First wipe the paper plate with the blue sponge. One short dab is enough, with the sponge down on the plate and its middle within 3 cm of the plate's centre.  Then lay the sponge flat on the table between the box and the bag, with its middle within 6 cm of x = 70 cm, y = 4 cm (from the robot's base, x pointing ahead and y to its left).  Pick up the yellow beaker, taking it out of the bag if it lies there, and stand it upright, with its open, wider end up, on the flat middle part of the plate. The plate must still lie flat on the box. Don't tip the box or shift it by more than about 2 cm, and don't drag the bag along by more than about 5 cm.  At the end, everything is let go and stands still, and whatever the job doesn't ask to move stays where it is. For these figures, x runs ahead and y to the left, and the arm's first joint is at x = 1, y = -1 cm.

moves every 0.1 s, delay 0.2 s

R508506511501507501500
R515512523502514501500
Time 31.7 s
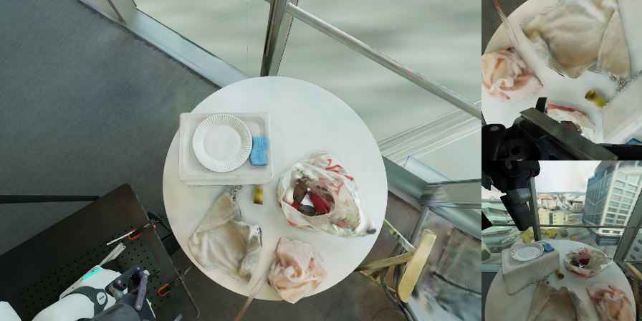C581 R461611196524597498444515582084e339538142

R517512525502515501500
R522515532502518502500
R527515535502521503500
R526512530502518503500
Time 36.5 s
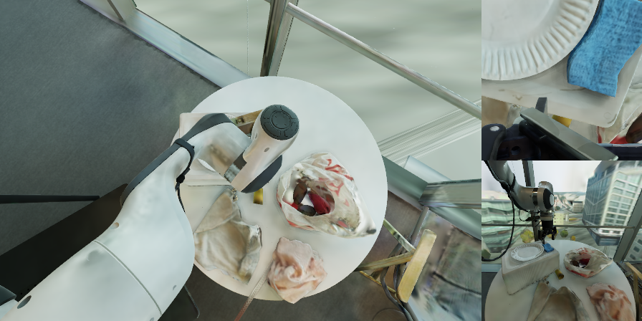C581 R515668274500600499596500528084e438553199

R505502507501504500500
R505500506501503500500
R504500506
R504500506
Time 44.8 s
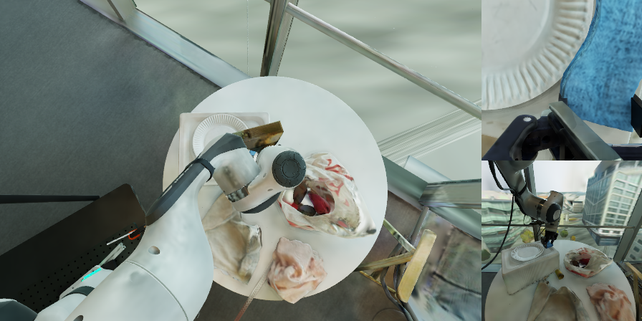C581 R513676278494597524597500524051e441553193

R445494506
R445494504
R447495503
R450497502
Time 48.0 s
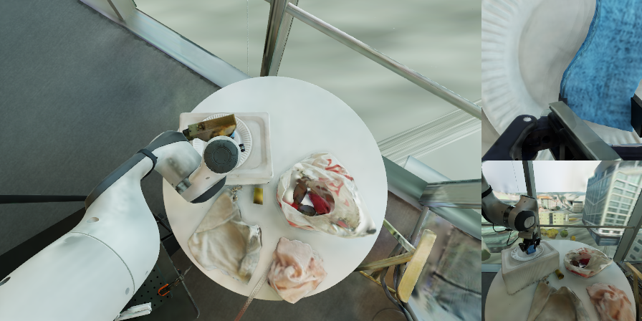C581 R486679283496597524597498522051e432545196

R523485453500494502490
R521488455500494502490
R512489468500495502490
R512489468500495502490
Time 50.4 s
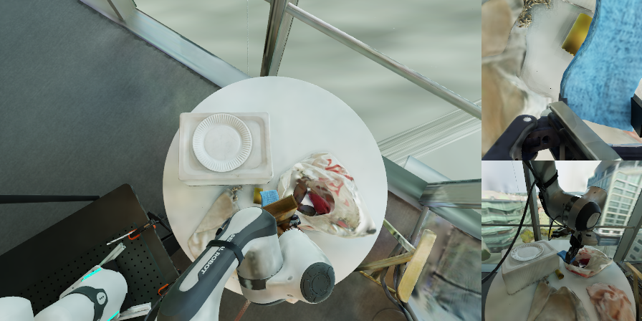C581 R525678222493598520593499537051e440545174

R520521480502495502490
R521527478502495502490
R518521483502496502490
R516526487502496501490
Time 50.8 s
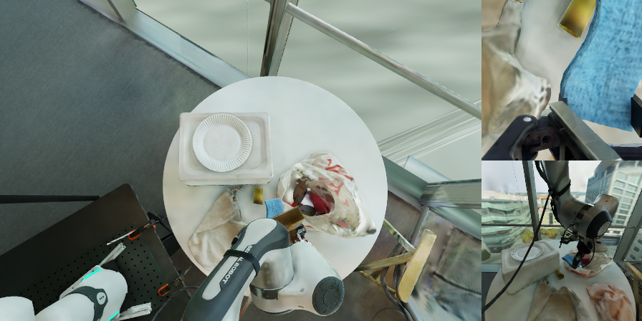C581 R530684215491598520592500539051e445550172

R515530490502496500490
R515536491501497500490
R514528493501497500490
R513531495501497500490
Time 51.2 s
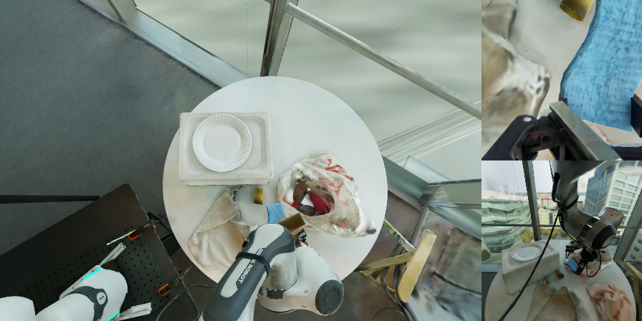C581 R532694212490597521592501540051e450557172

R512534497501497499490
R511539498501497499490
R510530499501497499490
R510532500501497499490
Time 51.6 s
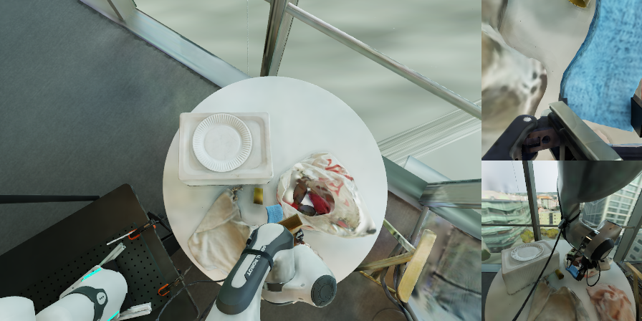C581 R532705210489597521592502539051e454564172

R511534500501497499490
R512530500501497499490
R511527500501497499490
R511523500501497498490
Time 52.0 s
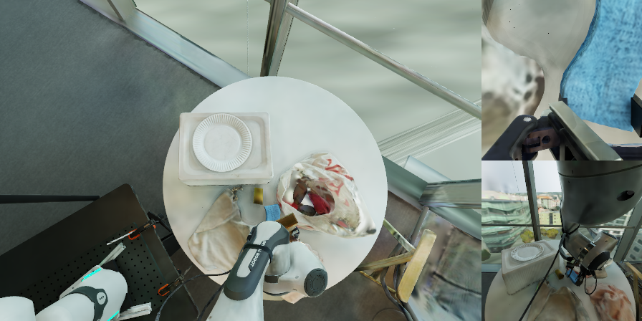C581 R532716210489597521592502539051e458571172

R511515500501497498490
R511510499501497499490
R507503505501497499490
R504499512501497499490
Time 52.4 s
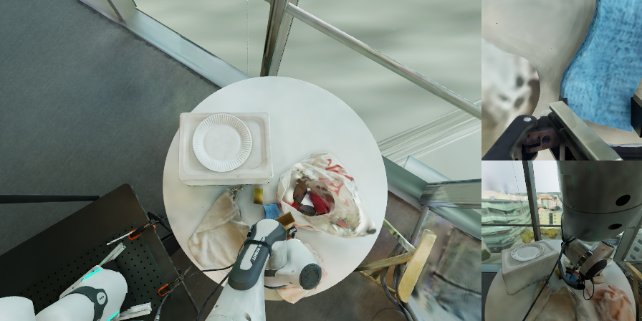C581 R532724211489597521592501540051e460577173

R499497517
R496497521
R493498522
R490498522
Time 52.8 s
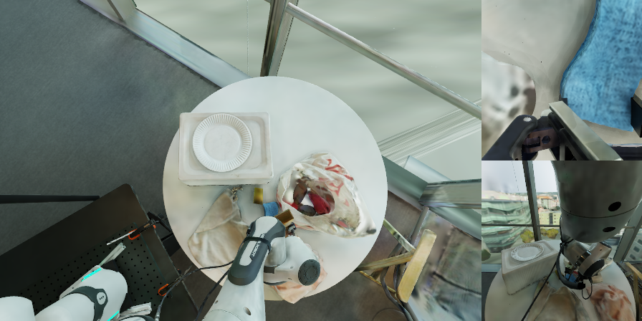C581 R532724214490597521591501542051e460578175

R488498521
R487497521
R485497521
R484497522
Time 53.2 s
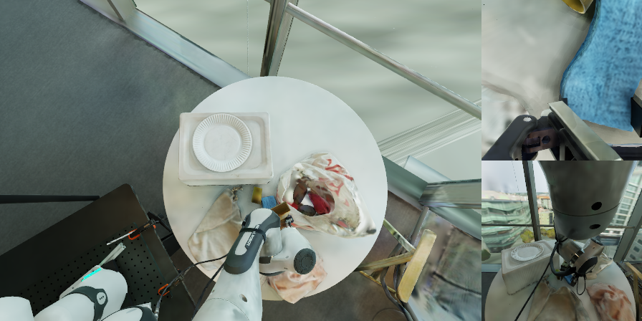C581 R530724220490597521591500542051e460578177

R500500500500500500490
R500500500
R501500496
R502500496
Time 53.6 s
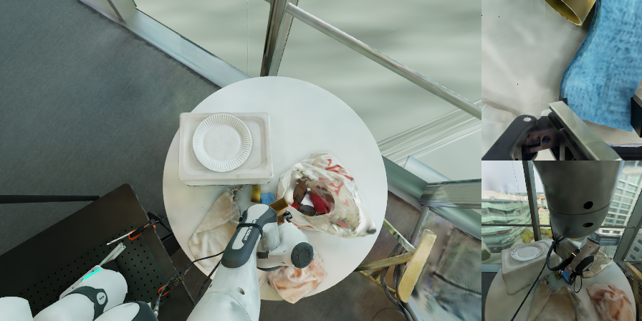C581 R529724223491597521590500543051e459577179

R502500496
R501498497
R501495499
R501494500501501501490
R499493502
R498492504
R497491505
R495491507
R494490508
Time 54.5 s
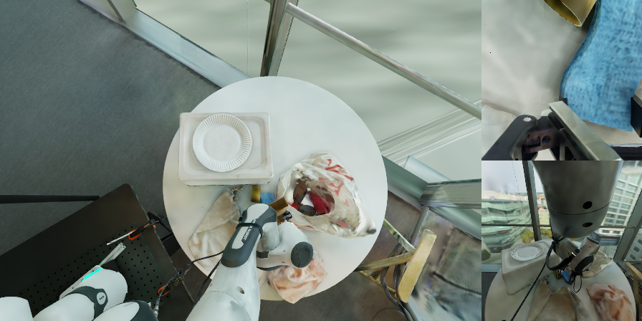C581 R529724223491597521591500542051e459577179

R494489507
R493489507
R492488507
R492488506
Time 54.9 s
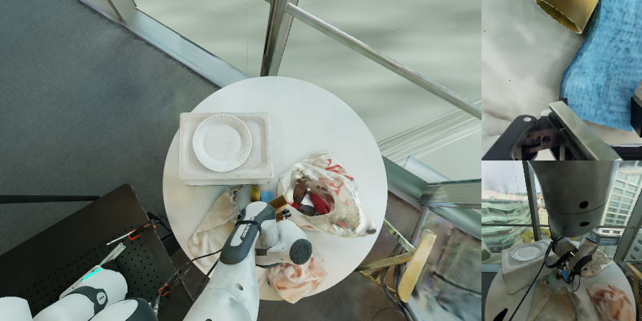C581 R528724225491597520591500543051e459577180

R492487507
R491486507
R492486506
R492485507
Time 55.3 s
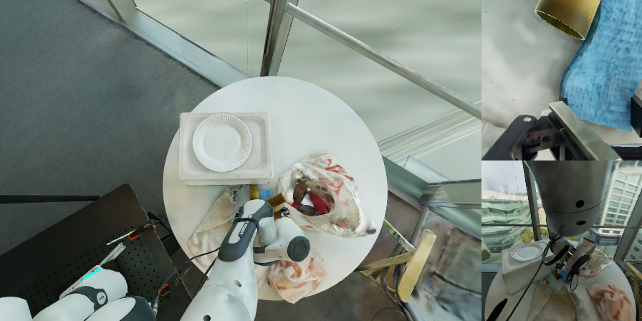C581 R527724227491597520591500542051e459577181

R492485507
R493485506
R493485506
R493485506
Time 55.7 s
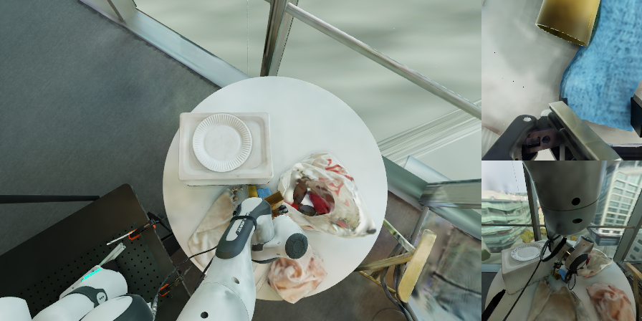C581 R525724229491597520590500543051e458576182

R495485504
R496486503
R498486501
R498486501
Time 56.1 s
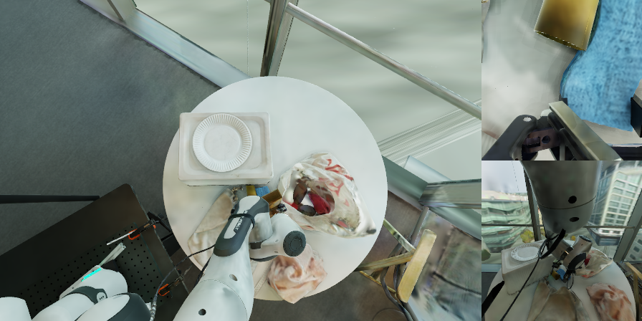C581 R524723230490597520590500543051e458575183

R498486501
R498486501
R499487501
R498490500
R498495500
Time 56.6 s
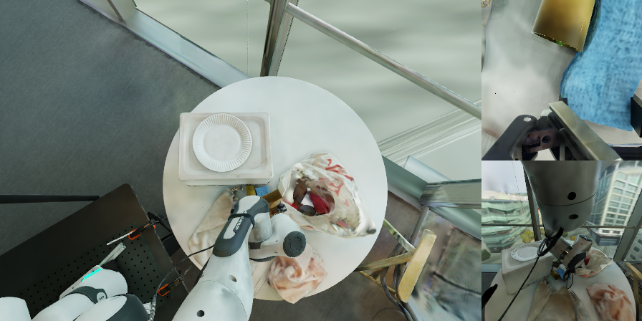C581 R524721230491597521591500542051e457574183

R497499499
R498501499
R499502499
hold
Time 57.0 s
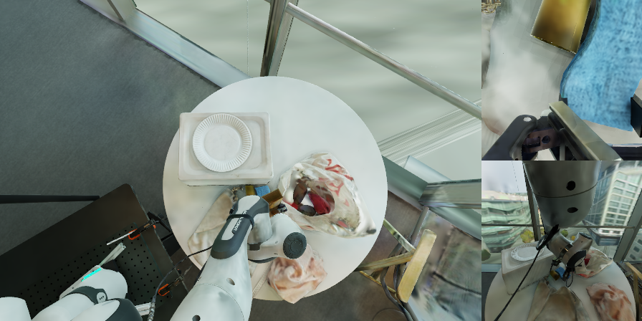C581 R524719230491597521591499541051e456572183

hold
R502501501
R502501501
R502501501
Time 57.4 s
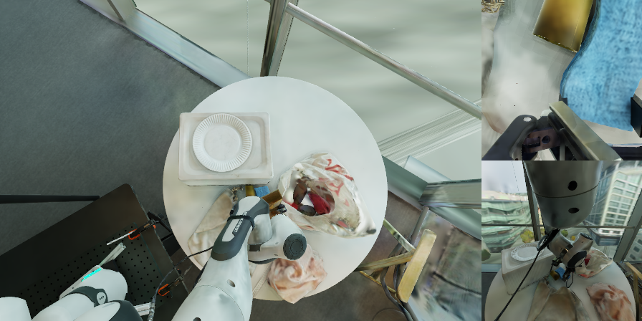C581 R523720230490597521591500541051e457572182

R502501501
R502501501
R502501501
R502501501
R502502501
R502502501
R501502501
R501503500
R501503500
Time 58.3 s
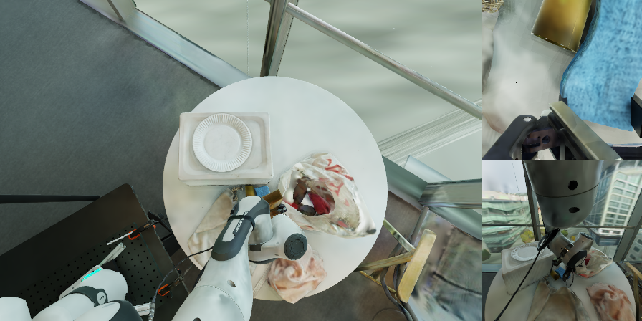C581 R523719230490597521591500542051e457572182

R500502500
hold
hold
hold
hold
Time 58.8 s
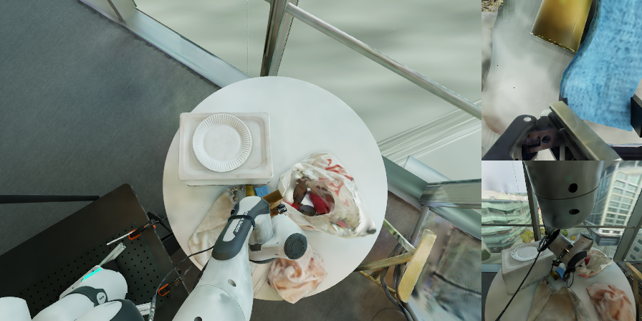C581 R523720230490597522591500542051e457573182

R503500502500500498490
R506501503501500496490
R507501504501500495490
R508502505501500494490
R508503506500501493490
R507503505500501493490
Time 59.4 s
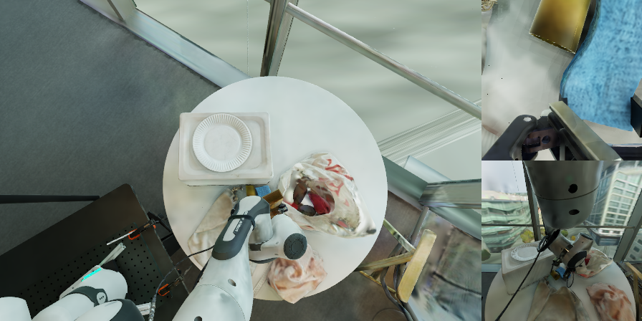C581 R525720231492597522591497542051e457573182

R506503505500500493490
R506502505500500492490
R505502503500500493490
R505502503499500493490
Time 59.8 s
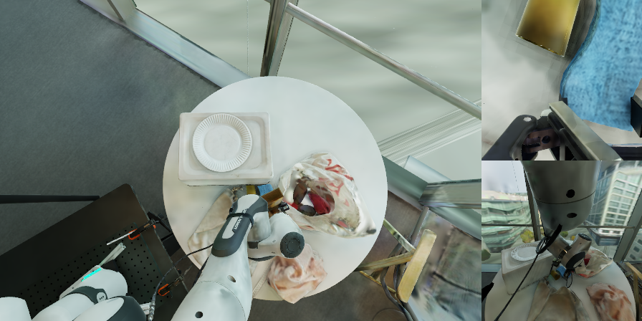C581 R528721232498597523591492542051e457574183

R505502503499500494490
R504502502499500495490
R503504501499500496490
R503506501499500497490
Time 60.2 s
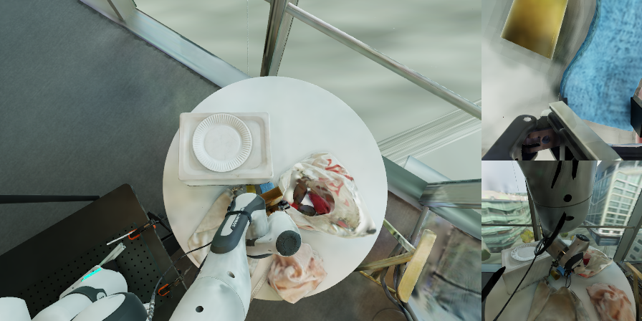C581 R530721234502597524590488541051e457575184

R502507501498500497490
R502506501498500497490
R503504501498500497490
R503502501
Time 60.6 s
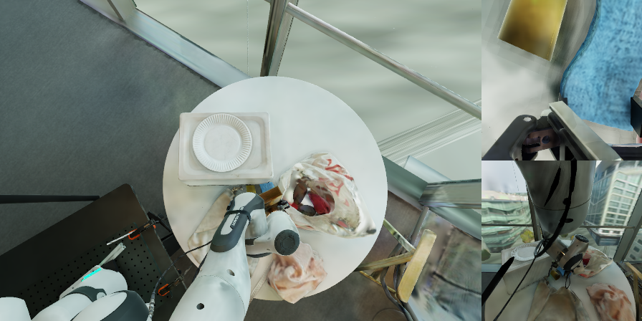C581 R529722234503597524590487541051e457576184

R503501501
R503501500
R503501501
hold
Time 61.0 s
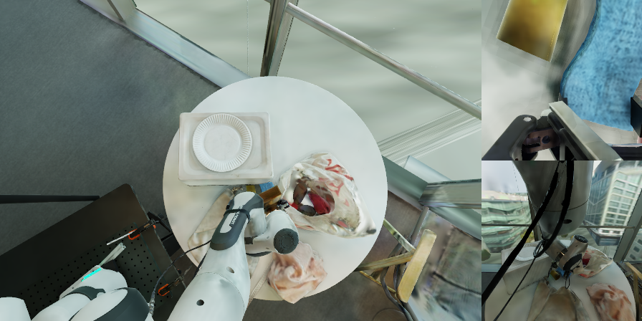C581 R530723234504597523590487542051e457576185

hold
hold
hold
hold
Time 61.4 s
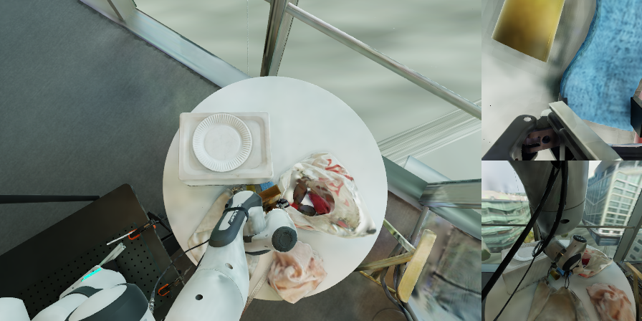C581 R530723234505597522590486542051e457576186

hold
R499500499500500500514
R498499499500500500509
R498499499500500500518
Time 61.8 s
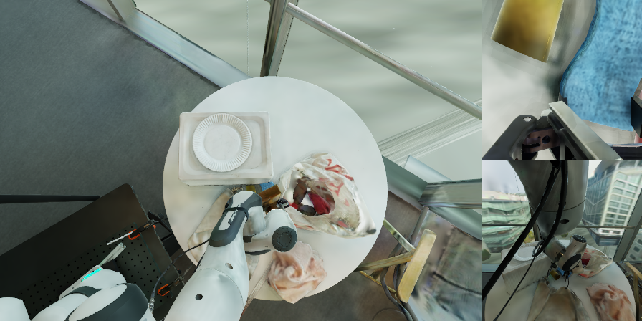C581 R530723234505597522590486541051e457576186

R497499499500500500512
R496493498500500500507
R495487497
R491473494
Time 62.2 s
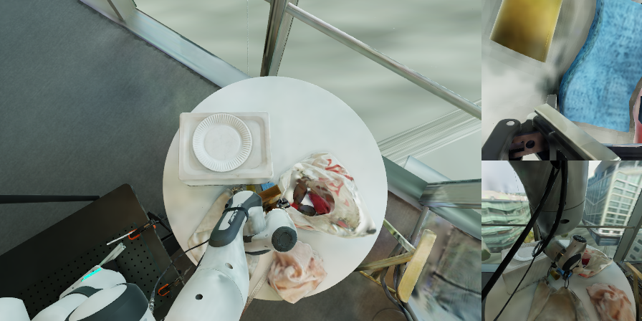C581 R531723234506597522590485541069e457576186

R488459492
R475451495502501502500
R462448497504502504500
R457460500509506508494
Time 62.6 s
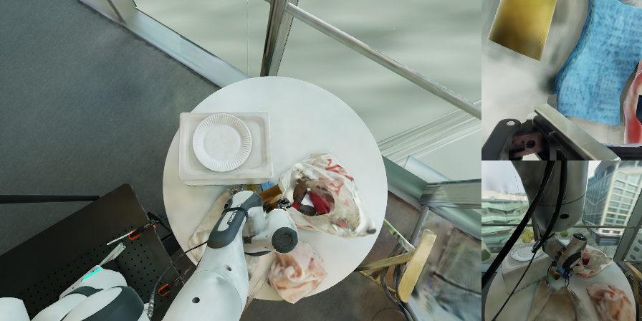C581 R531717235507597522590484541069e456572185

R457472501513510511494
R462483500516512513492
R466490500517512513500
R470493502517511513500
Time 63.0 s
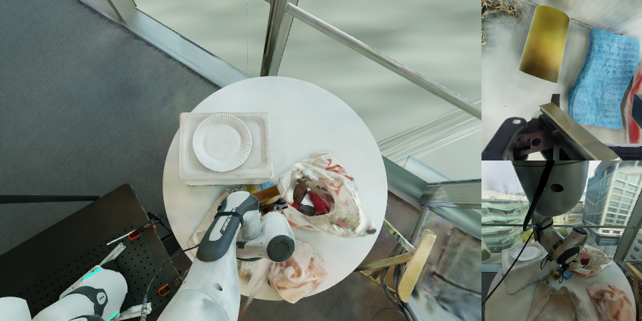C581 R523709238503595532595487530062e453564179

R474495505517510511500
R478497507514507509500
R481499507512505507500
R484500508510504505500
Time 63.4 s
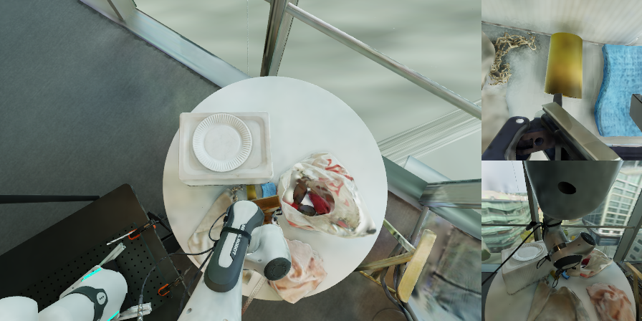C581 R517708238498590544598494516059e455564170

R485500509509503504500
R487501508509503504500
R490503505510503504500
R493504502509503503500
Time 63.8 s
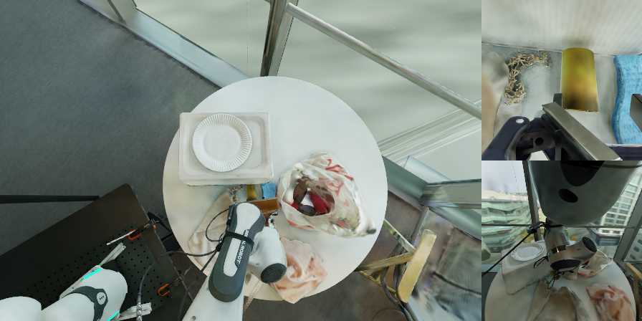C581 R513708241496586550599499510059e455566166

R497505500509502502500
R499505499508501501500
R501505498508501500500
R501505497508501500500
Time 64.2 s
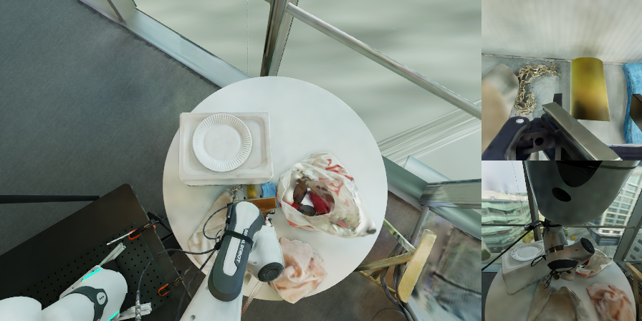C581 R511708242495586552600501509059e455565166

R501505497508501500500
R501505497508501500500
R501505497508501500500
R501505496508500501500
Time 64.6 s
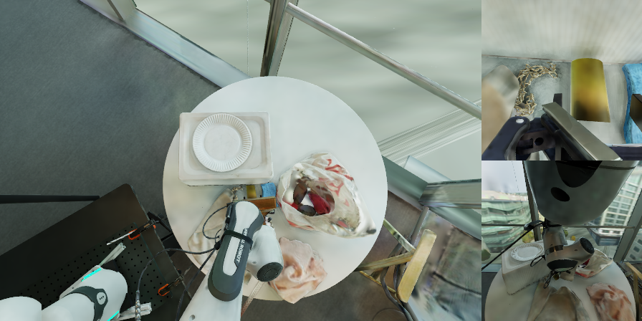C581 R511708242495586552600501508059e455565166

R501505496508500501500
R502505496508500501500
R502505496508500501500e505510487
R502505496508500501500e502504501
R502505496507500501500e499499515
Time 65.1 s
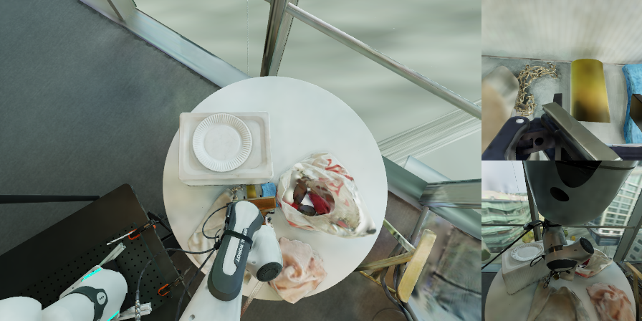C581 R511708242496585552600500508059e455565166

R502504499505499500500e495495529
R500500504503498499500e490491540
R499495507502497499500e486487548
R500490506e481483552
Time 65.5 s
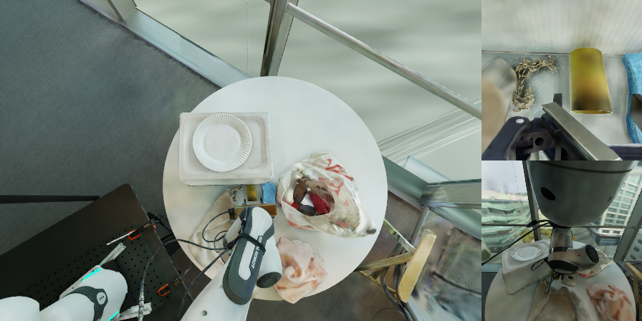C581 R511712240495582557600502506059e455565172

R501487502
R502488499
R500493496
R497499493
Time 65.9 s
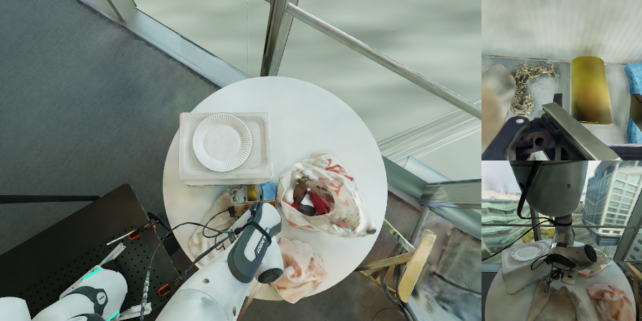C581 R512710243495582557600500509059e452564183

R495503492
R495504495
R496502500
R498500503
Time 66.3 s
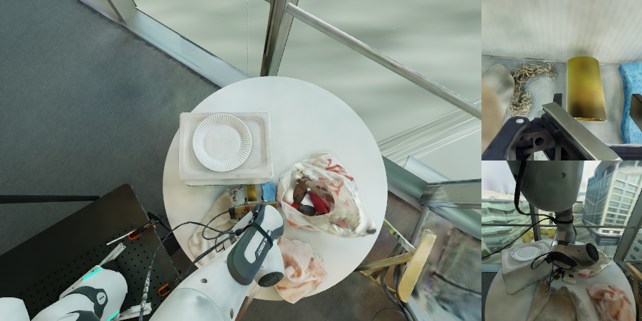C581 R511710241495582557600500508059e451562184

R500499503
R501499503
R501499503
R501499502
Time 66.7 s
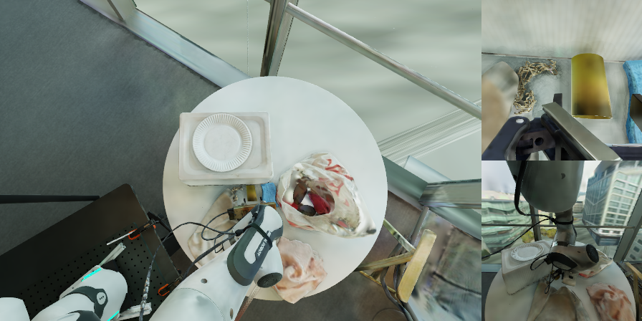C581 R511710241495582557600501508059e451562184

hold
hold
hold
hold
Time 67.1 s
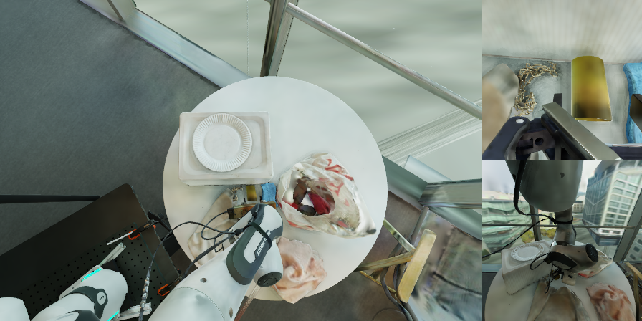C581 R510709241495582557600501509059e451562184

R499515506500499500500
R498529511500498500500
R498533512
R501536511
R504535509
R507530507
R508525506
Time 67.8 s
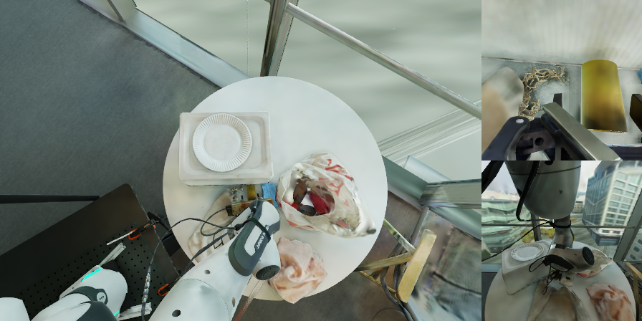C581 R508716244492581558599502510059e453566185

R508519504
R507514503
R507511502
R506510501
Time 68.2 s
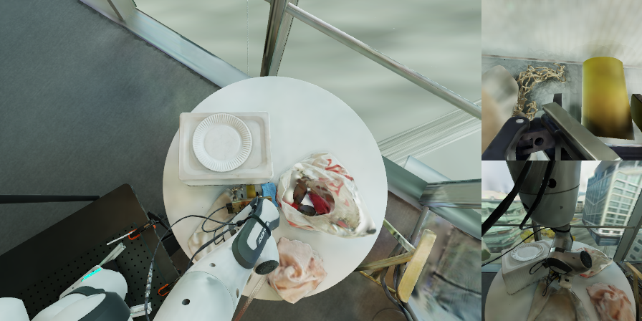C581 R508719246492581558599502510059e454570186

R506510501
R505510501
R504510501499499498460
R503508501499499499460
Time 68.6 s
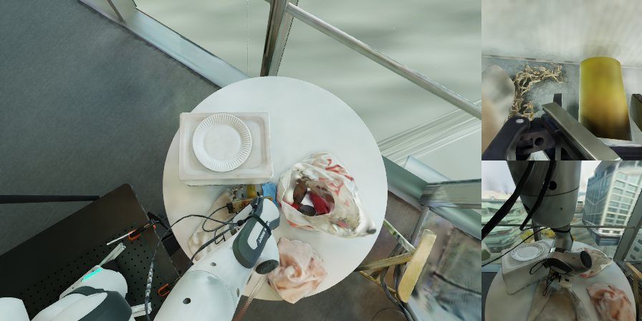C581 R509720246493581558599501510059e455571186

R502505501500499500460
R502501500500500500460
R501500499500500500460
R499500499500500500460
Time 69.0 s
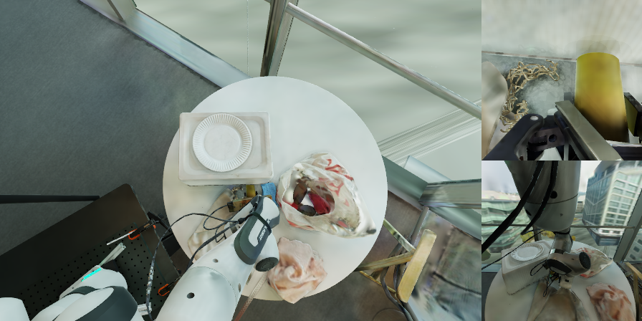C581 R510722246494582557599500511043e455573187

R499500499500500500460
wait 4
R499495498
R499490498
R500479496
R500468494
R500450490
R498435486
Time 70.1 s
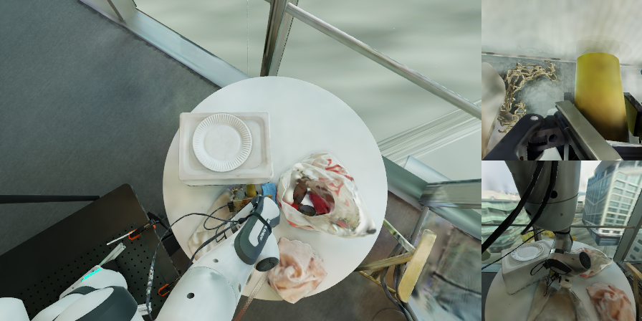C581 R511721246494582557599500511043e455571187

R494444487
R490457490500499503490
R486474492500499504490
R485485493499499505490
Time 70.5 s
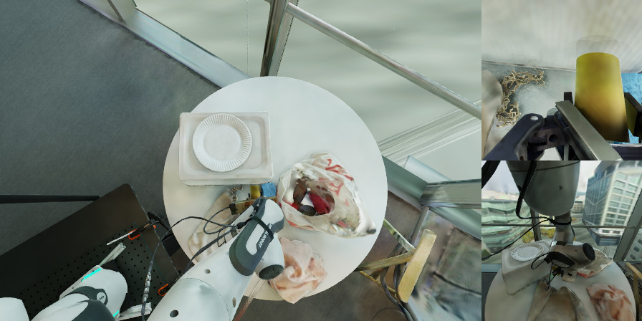C581 R514708245497582558599496510043e452564186

R486490494499499505490
R489490494500500504490
R493489496
R496490498
